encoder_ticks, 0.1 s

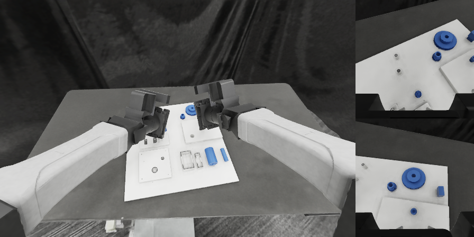R joints 14 114 83 -14 0 0, 493 -128 66, 68 18 -71, 25 -97 0, 40. L joints -22 117 84 -12 1 0, 481 50 54, 65 -28 -71, -39 -92 0, 34. Camera 157 -11 544, 61 -2 -79, -6 -100 -2
2205,3345,2988,1892,2043,2047,40,1792,3381,3006,1913,2054,2050,34

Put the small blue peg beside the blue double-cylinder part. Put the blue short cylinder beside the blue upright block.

2206,3357,2996,1895,2044,2047,33,1789,3396,3015,1916,2050,2043,34
